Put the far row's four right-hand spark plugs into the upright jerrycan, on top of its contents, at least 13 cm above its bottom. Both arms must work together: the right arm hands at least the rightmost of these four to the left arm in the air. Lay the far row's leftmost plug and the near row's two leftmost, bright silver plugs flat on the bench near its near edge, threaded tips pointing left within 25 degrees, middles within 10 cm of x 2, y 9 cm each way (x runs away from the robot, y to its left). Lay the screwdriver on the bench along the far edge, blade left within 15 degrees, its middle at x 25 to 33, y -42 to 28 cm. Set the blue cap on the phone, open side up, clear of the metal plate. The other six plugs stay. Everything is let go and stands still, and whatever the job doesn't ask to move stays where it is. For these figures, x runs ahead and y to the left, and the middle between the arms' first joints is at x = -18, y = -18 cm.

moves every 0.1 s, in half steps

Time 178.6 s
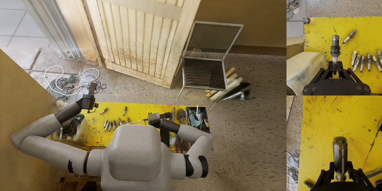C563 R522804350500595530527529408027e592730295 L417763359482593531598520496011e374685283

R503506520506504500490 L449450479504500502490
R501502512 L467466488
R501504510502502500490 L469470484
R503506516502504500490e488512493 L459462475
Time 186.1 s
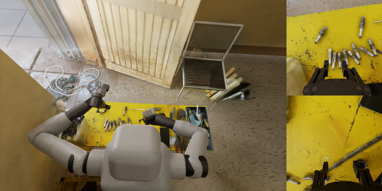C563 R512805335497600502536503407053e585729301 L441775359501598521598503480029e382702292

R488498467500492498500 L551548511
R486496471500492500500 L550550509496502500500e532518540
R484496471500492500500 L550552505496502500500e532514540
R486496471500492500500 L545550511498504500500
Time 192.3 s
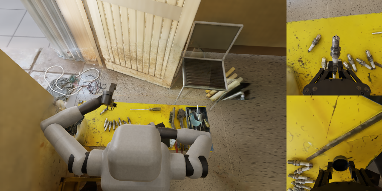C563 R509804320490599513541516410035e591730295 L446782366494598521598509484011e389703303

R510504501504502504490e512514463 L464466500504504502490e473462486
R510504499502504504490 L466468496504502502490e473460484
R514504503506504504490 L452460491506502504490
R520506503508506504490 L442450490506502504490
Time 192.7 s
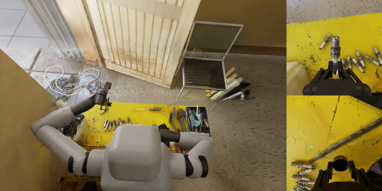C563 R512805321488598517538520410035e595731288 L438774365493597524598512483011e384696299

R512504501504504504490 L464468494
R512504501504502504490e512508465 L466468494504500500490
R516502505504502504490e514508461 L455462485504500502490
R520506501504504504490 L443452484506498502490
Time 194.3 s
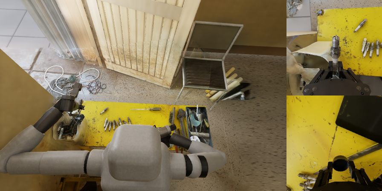C563 R528808325484596523534527410035e606729271 L400747347485595529598518494011e371677260

R533504510496498496490 L449476457500488502490
R534504508494496496490 L451480453498488502490
R533502512494496496490 L451484453498488502490
R537502514494496494490e504496496 L453488449498486502490
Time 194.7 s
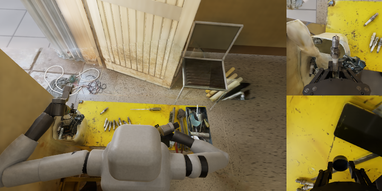C563 R534808327486597518537522410035e608727271 L390744338481595526598519503011e372673248

R533504512492496494490e500500496 L455492447496486504490e515458447
R531504510492496494490 L457500443494486504490e517452453
R531504510490494493490 L456508439492486505490
R533502514491494491490 L460514437492486503490
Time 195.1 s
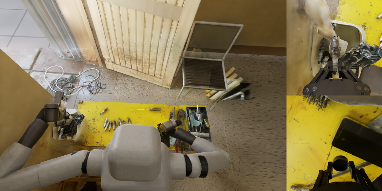C563 R539809328489599512541515410035e608727272 L383743328477595521597521510011e375667240

R535502514491494491490 L464520438492486501490
R531504512491494491490 L468530440490486501490e518464475
R531506510489492489490 L474536442490488501490e515462485
R524512507491494491490 L479548451490492503490
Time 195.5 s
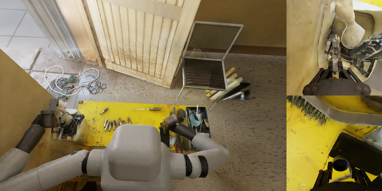C563 R547810330497600503547505412035e608726276 L375750317474596513595524519011e378661234

R518516507492494494490 L486556461492492501490
R512514503494496496490 L497542476494496500490
R504514504 L499536488
R500514502 L500538496
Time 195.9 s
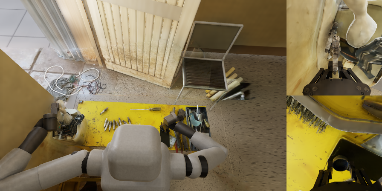C563 R549813331499600500548501412035e606726278 L374758313472596510595525520011e378661236

R498514500 L502540496
R500512498 L502532496
R498510498 L502520496
R498508498 L500516496
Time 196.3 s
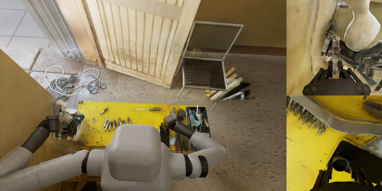C563 R549815331499600500548501412035e606727278 L374763313473596510595525520011e377662238

R498508498 L500516498
R500508498 L500518496
R500508498 L500518496
R498508498 L500518496
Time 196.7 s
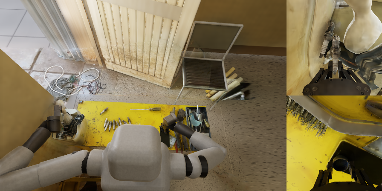C563 R549816331499600500548501412035e606727278 L374766313473596510595525520012e376663239

R498506498 L500514496
R498504496500500500514 L500508496500500498514
R500502498500500500514 L502504494500500498511
R500500498500500500512 L500502494498498500509
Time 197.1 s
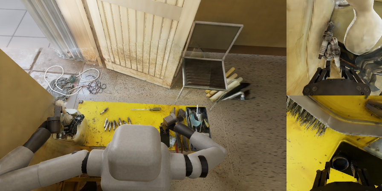C563 R549816331499600500548501412046e605727278 L374767313473596510595524520021e376663240

hold
hold
hold
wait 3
R500496500 L508470499
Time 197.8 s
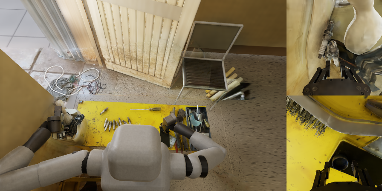C563 R549816331499600500548501412047e605727278 L375766312473596509595524521022e376663239

R500492500 L516440499
R500492500 L514446507
R500492502 L515448519506502498500
R500490502 L523440523506502494500
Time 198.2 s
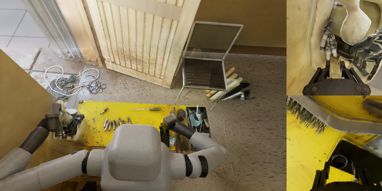C563 R549815330499600500548501412047e606727278 L378755313475596510595523521022e378661236

R500490502 L520438529508504497500
R500488502 L519454545510506493507
R500484502 L524466560513508487507e495498516
R500480504 L528478570515510485506e491502523
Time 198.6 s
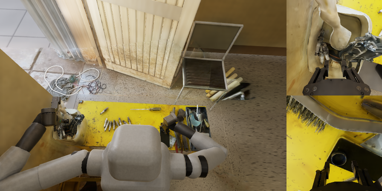C563 R549812330499600500548500412047e607726278 L383747323483597518597514518028e377661237

R500478504 L526488568513512487500
R500478504500500500506 L530498566511516485500
R500478504500500500506 L532500568511518485500
R500478504502500500508 L536506564511522485500
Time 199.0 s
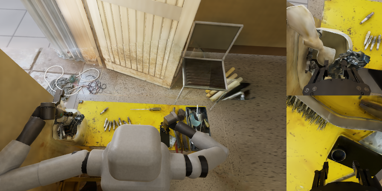C563 R549808330499600500548500413053e608725278 L389746336495596527600503507029e374665243

R500478504502500500505e511484511 L540510563509526485500
R500478504502500500508e511482511 L545516557505528486500e487518547
R500478504502500500506 L545520555505530488500e489516553
R498478502504500502508 L547528549503532490500
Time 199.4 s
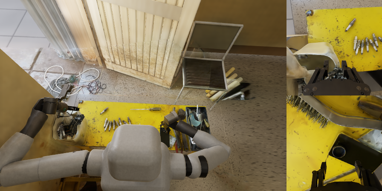C563 R549804330499600501548502412062e609722279 L397749347510595531599495485029e372670252

R498480502506500504505 L547534545500534492500
R500482502506500504506 L550540539496534494500
R500486498506500502500 L548546535494534496500
R498486500506500502505 L546550533494532498500
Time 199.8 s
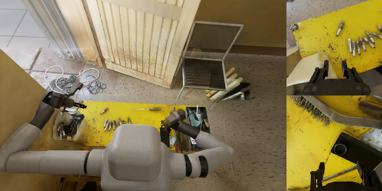C563 R549801331497600506548507413069e612720277 L406757356520595526592491462029e371677264

R498488500506500504500 L542554529494528500500
R500486500506500504500 L541560525492526501500
R500486498506500502500 L539562522492524503500
R498484500506500504500 L535564518492522505500
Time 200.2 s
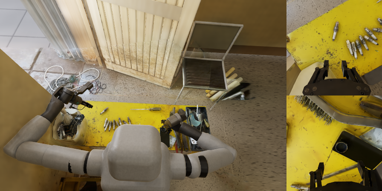C563 R548798331494599510548511413071e614718275 L413769361521596517584492446029e373686277

R498484500506500504500 L531566516492520505500
R500482500506500502500 L529566516492518507500
R498482500506500502500 L527566516491514509500
R500480502506500504500 L525568514491512511500
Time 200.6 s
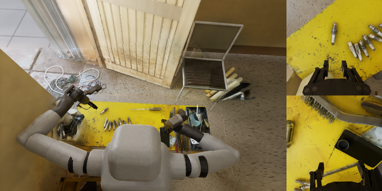C563 R548795331492599514548516414071e616716273 L418783364516598510577493437029e377692288

R500480500504500504500 L521568511491512513500
R500488500 L514540505494508508500
R498490500502500502500 L512536505496506506500
R500488500504500502500 L505540508497504510500
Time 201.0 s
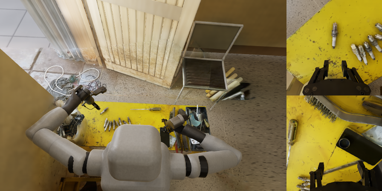C563 R548792331490598516548519414071e617715272 L420792365510599505574496433029e382697295

R500488500 L512544505495504510500
R498492498 L506528500496504506500
R498494498 L504522500498502504500
R500494500e499506490 L504522502498502504500
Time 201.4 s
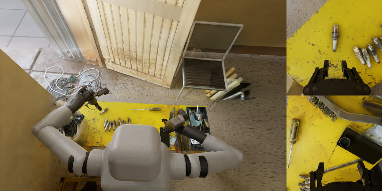C563 R548790331490598517548520414071e618714272 L421798366505600503573498432029e385699299

R500494502502500500500e499506490 L506522500498502504500e513496523
R496494500 L504520500498502504500e513492521
R498494500 L500514506500502506500
R500496500 L502514504498502504500
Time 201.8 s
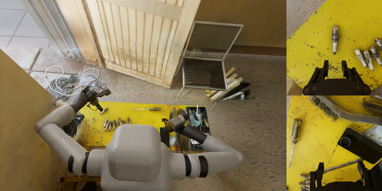C563 R548789331490598518548521415071e618714270 L421802366503600501573499431029e387699302

R500496500502502502500 L504514502
R500496500 L502514502498502504500
L504508502
L504504500
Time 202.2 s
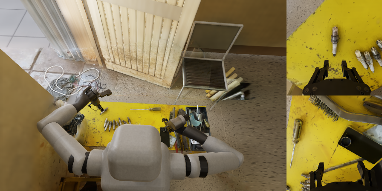C563 R548789331489598519547522414071e618714270 L422804366501600500572499431029e389700304

hold
hold
hold
hold
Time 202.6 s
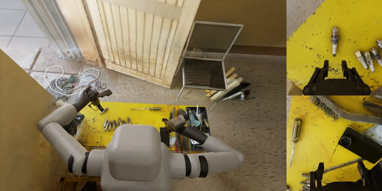C563 R548789331489598519547522414071e618714270 L422804366501600500572499431029e389701304

hold
hold
L500520502
L502544502502498500500
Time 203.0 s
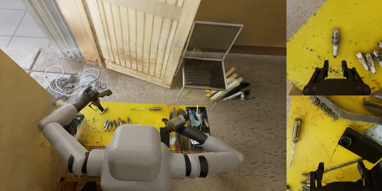C563 R548789331489598519547522414071e618714270 L422806367501600501572500431029e390702305

L502560496
L502560494
L500552496
L498546496
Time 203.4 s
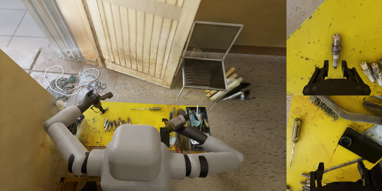C563 R548789331489598519547522414071e618714270 L422817367501600501573500431029e394707306

L500530496498500500488
L500518496498500500488
L500508498500500500474
L500506498500500500481
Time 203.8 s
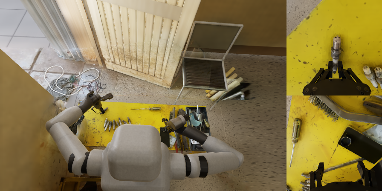C563 R548789331489598519547522414071e618714270 L422820367500600500573500431012e395708307

L502504498500500498489e501490508
L502504498500500498489e501488508
L498470496500502502489
L498440496
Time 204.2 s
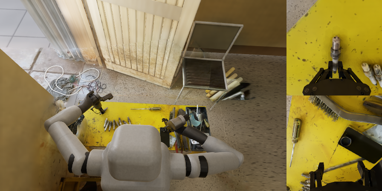C563 R548789331489598519547522414071e618714270 L422817365500600500572500431012e394705307

L504410506
L505400508
L506436506
L508476504
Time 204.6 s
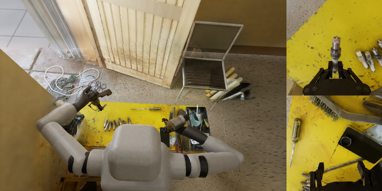C563 R548789331489598519547522414071e618714270 L422803367500600501572501431012e389699305

L504498498
hold
hold
L527504486503488490490
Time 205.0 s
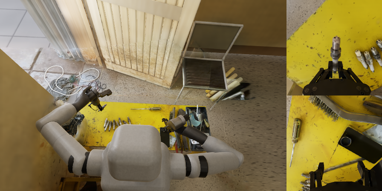C563 R548789331489598519547522414071e618714270 L423803366501600501574500432012e388699304

L550506473505480482490
L557512457503472482490
L553512455505466484490
L545512455503464488490
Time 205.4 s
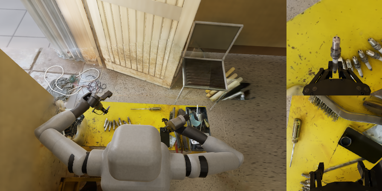C563 R548789331489598519547522414071e618714270 L433804360511599507586494450012e385705296

L537510456502464492490e486510469
L532508462502462494490e487500477
L524508461500462498490
L522510461500462498490
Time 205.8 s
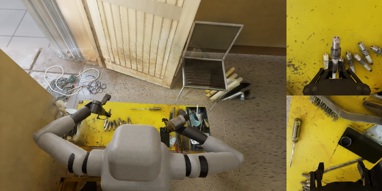C563 R548789331489598519547522414071e618714270 L439805353512599512597492476012e383707291

L522508463500462498490
L518508463498462498490
L516506465498462498490
L514506465498462500490
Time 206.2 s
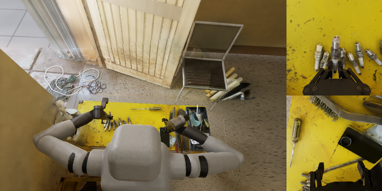C563 R548789331489598519547522414071e618714270 L442807347508598515600491504012e383709287

L514506465498462500490
L514508465496462500490
L514508467496462500490
L514506469496462500490
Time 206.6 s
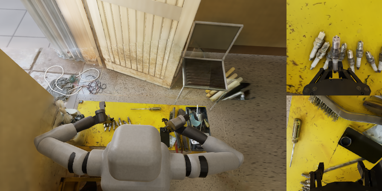C563 R548789331489598519547522414071e618714270 L443808342504599516596492528012e383711285

L514506467494462500490
L512506467494462500490
L510506469496462498490
L508506468494462498490
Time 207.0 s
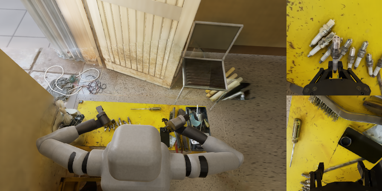C563 R548789331489598519547522414071e618714270 L444809336500599513582493557012e384714283

L508508466492462500490
L510506469494462498490e509522483
L508506468494462498490e507522480
L506508468492462498490
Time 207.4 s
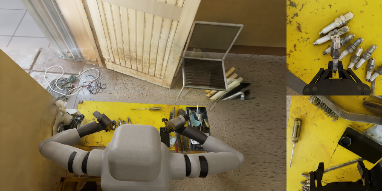C563 R548789331489598519547522414071e618714270 L445810331497600509563495578012e386718280

L506508468492462496490
L506508470494462496490
L504508470494462496490
L506508470492462496490
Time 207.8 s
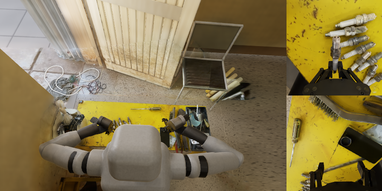C563 R548789331489598519547522414071e618714270 L445811326498600505542496591011e386720278

L504508472492462496490
L502512472494462496490e508524462
L500516472494462496490e511528453
L504514474494476496490
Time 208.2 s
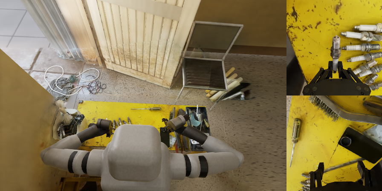C563 R548789331489598519547522414071e618714270 L445813321500600501515499599012e388724271

L503516488496492498490
L502518496
L502518496e513518483
L502518494e513518481
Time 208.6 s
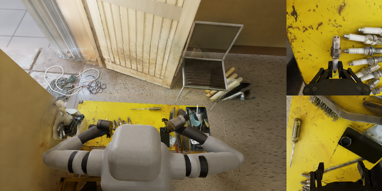C563 R548789331489598519547522414071e618714270 L445816321500600501514499599012e390726269

L504518492
L502516494
L502512496
L502506496500498500514
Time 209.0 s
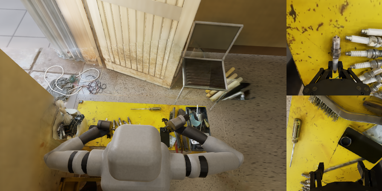C563 R548789331489598519547522414071e618714270 L445819321500600501513499599012e391728268

L502502496500500500511e507508488
L502500494498500498509e507508486
L504498492
L504498494
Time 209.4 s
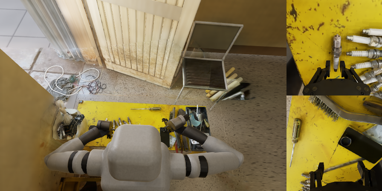C563 R548789331489598519547522414071e618714270 L445819320501600500512500599022e392729266

hold
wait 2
L502468498
L502434500
L505448508510516503500
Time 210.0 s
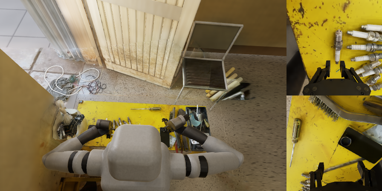C563 R548789331489598519547522414071e618714270 L446813319501600499512501599022e390727267

L513478511516532503500
L518500501514538503500
L512504505512538505500
L508506506510538505500
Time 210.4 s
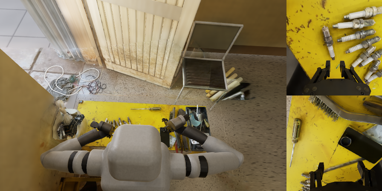C563 R548789331489598519547522414071e618714270 L448811321499599511540490591022e388724268

L507506508510538503500
L503506510510538505500
L501506510508538504500e487480521
L499504512506538504500e487478523
